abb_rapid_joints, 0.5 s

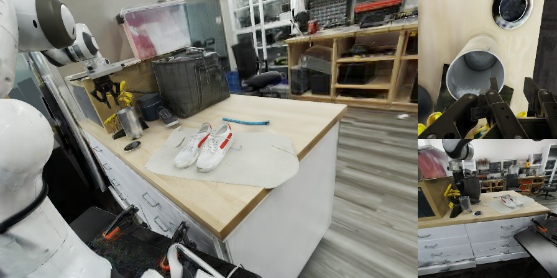R joints 33 47 13 -64 -11 111 -27, 580 504 202, 3 -1 -100, -95 31 -3, 36. Camera -26 -420 431, 73 51 -46, 47 -86 -21
MoveAbsJ [33.0,47.1,13.4,-63.8,-11.4,110.8,-27.2], vmax, fine, tool0;
g_MoveTo 35.8;

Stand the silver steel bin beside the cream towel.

MoveAbsJ [33.7,51.6,13.7,-55.6,-10.7,106.0,-27.4], vmax, fine, tool0;
g_MoveTo 35.4;
